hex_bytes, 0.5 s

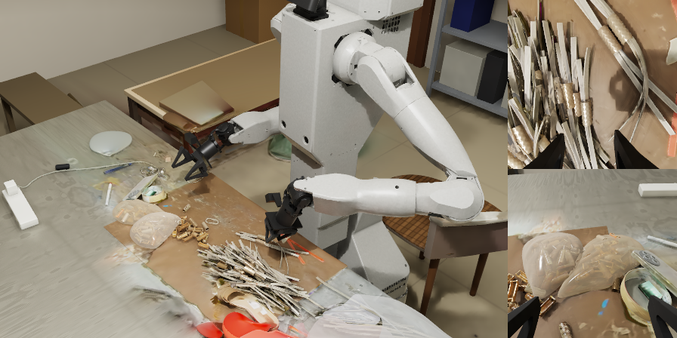R -250 1177 1706, -75 38 -54, -57 3 82, 89. L 60 1217 1402, -34 93 14, 87 26 42, 40. Camera 1312, 0 56 83, 100 0 0

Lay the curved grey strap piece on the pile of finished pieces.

80080080080080080002C8358C68A055A64EB71A2B
